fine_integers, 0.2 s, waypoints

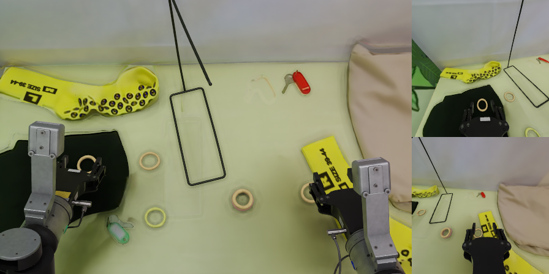R 397 -213 96, 83 10 -55, 12 -99 0, 51. L 433 232 68, 76 -3 -65, -9 -99 -6, 53. Camera 154 -5 851, 39 2 -92, 1 -100 -1
39731,-21252,9603,-27111,-1599,-14646,5142,43301,23222,6832,-28323,1717,-13086,5274

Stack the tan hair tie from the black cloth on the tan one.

39861,-23064,10164,-27214,-1168,-14892,5248,43425,23350,6674,-28352,1736,-13082,5202
